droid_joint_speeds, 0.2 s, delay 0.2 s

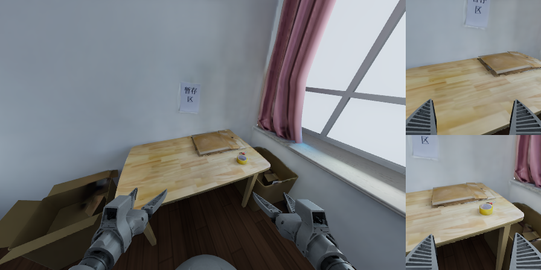R joints -128 4 8 -163 5 -17 6, 341 -260 298, 92 -1 -39, -1 -100 0, 119. L joints 126 -17 -6 -163 6 16 -21, 351 247 309, 93 -3 -36, -4 -100 -1, 119. Base. Camera 49 27 761, 87 0 -50, 0 -100 0

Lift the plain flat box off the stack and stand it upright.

[0.00, 0.00, 0.00, 0.00, 0.00, 0.00, 0.00, 0.01, 0.00, 0.00, 0.00, 0.00, 0.00, 0.00, 0.00, 0.01, 0.036, 0.000, -0.02]
